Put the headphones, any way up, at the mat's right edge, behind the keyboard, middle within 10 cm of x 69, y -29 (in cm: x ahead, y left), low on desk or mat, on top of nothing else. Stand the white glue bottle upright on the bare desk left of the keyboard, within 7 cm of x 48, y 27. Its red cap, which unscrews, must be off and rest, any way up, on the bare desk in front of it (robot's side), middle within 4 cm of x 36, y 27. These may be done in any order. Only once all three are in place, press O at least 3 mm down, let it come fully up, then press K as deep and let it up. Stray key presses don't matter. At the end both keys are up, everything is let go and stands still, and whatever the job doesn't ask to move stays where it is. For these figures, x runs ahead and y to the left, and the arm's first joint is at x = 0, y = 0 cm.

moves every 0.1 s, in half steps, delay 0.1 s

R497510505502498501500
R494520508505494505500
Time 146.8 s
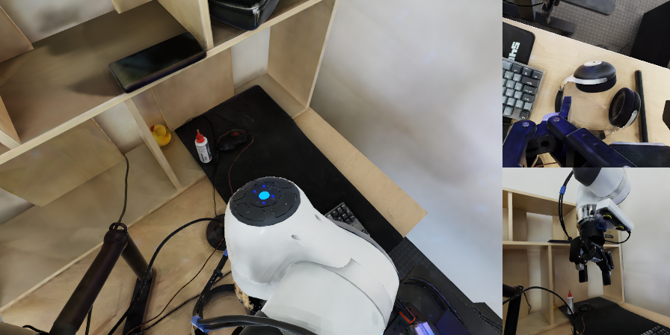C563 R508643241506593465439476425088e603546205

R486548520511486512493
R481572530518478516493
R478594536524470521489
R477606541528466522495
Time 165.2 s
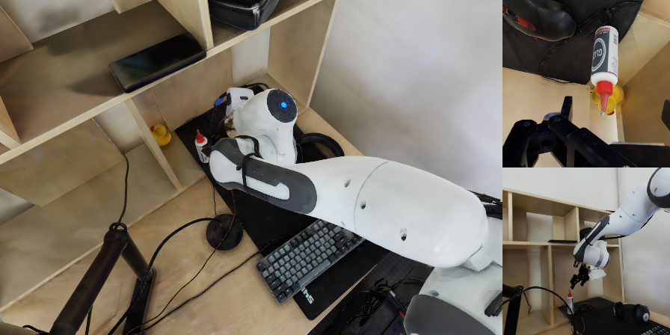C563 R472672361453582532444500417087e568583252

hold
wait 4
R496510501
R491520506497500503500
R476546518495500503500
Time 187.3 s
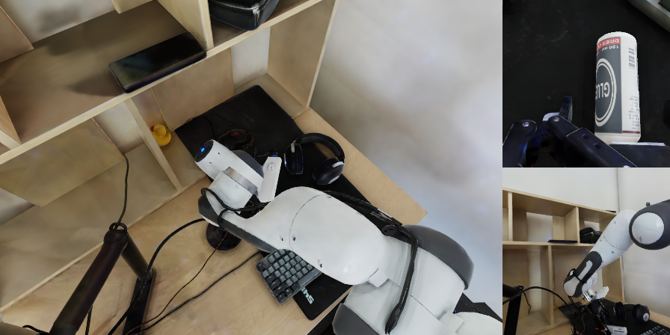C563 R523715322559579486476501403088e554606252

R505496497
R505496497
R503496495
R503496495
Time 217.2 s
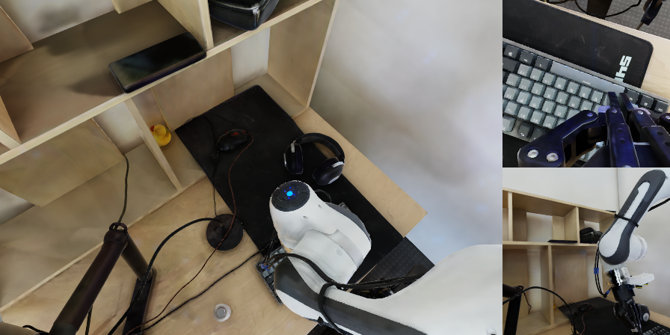C563 R542690273527593474434498425006e590553224

R542514576486548485494
R538526571488542486500
R533546558489530490500
R529560548490520494500
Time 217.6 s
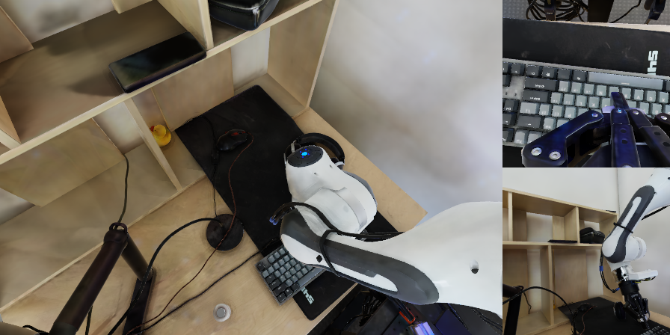C563 R551691285527590465420502440000e588556231

R517558533491512498500
R508552523492508500500
R496538516495504503500
R488526511495502505500
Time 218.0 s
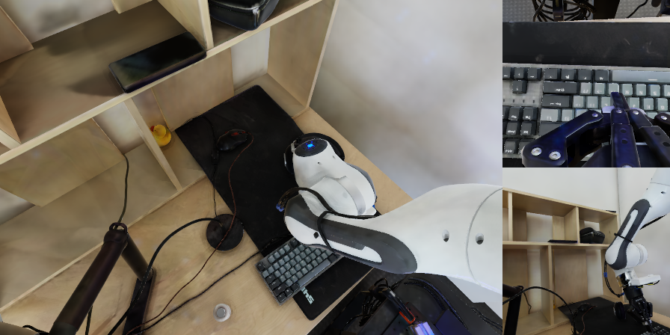C563 R556697288529588462417503444000e586559236

R485520508497502505500
R485516506498502507500
R485516506497502505500
R487516505497502505500
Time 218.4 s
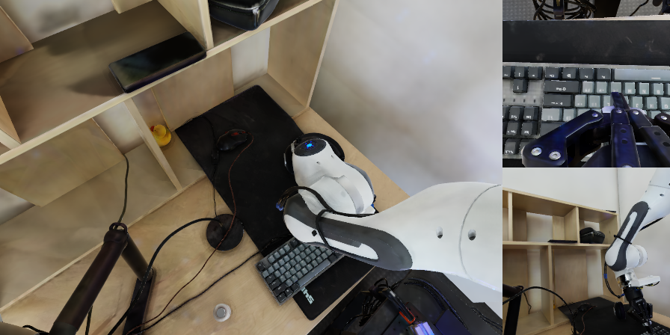C563 R555697289529588462417503444000e585560237

R489516505497500505500
R493514504
R497510503
R499504502
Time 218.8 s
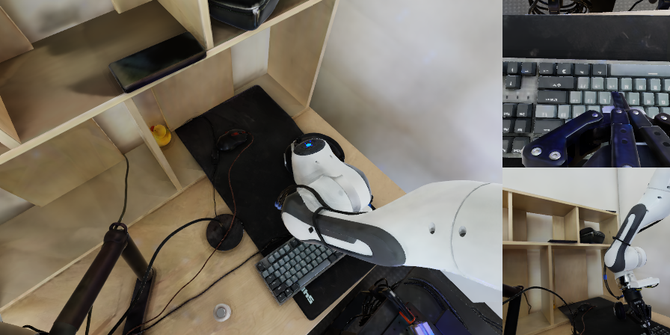C563 R554699289527588461417501445000e584561238

hold
R500496500
R500496498
R501496498
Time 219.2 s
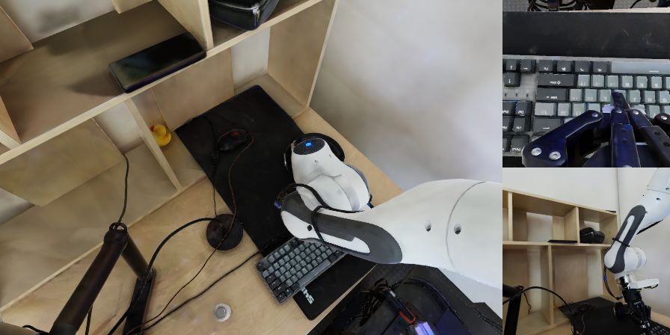C563 R554700290527588461417500444000e583562239

R501496498
R501496498
R501496498
R501496498
R501496498
R501504498
R500514500
R500532502
R499552504
R499562504
R499566504
R499560504
R497550505
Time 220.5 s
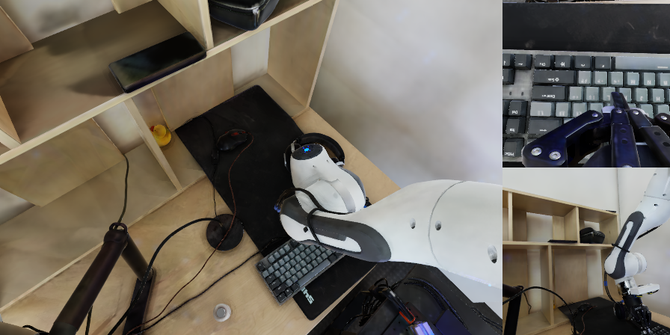C563 R554707290527588461417501444000e581564241

R495538505
R495528505
R493520506
R493514506
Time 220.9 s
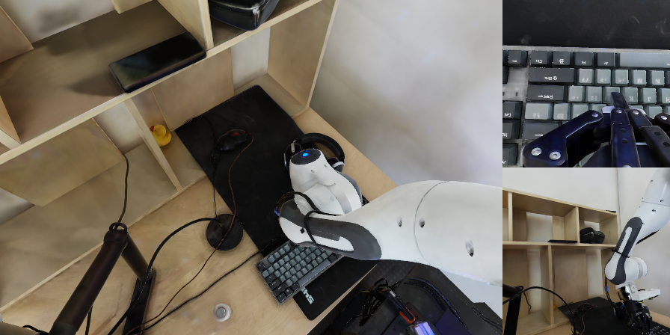C563 R555710290527588461417501444000e580566243

R493514506
R495514505
R495514505
R495514503
R497512503
R497510503
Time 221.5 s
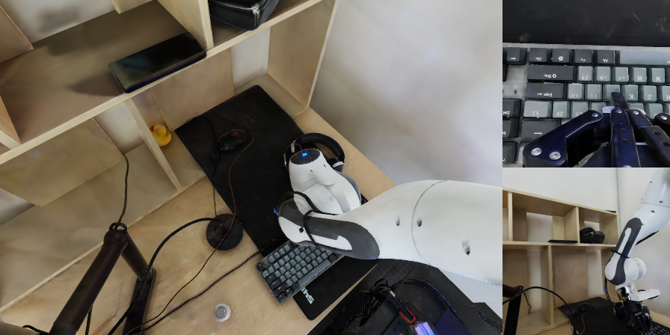C563 R554711290527588461417500444000e580566243

R497510503
R497510503
R499510502
R499510502
R499510502
R499510502
R499510502
R499510502
R499500502
R499492502
R498470499
R499450496
R500448475
R503450456
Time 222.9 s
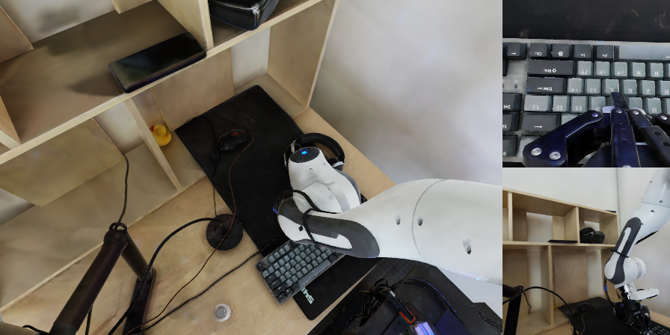C563 R553709291526589462417500444000e580566243

R506464441
R510476432
R512494441
R510508456
